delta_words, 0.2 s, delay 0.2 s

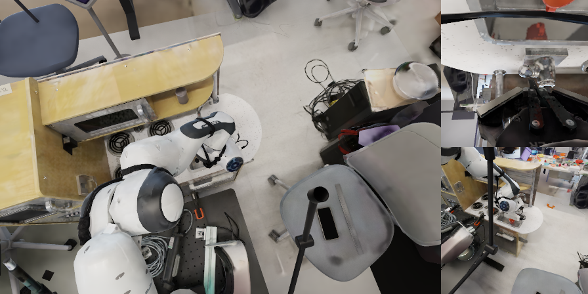R -44 985 419, -28 65 71, -93 -1 -36, 0. Camera 1070, 0 96 29, 100 0 0

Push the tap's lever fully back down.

R right 5 down 25 near 4 tipright 1
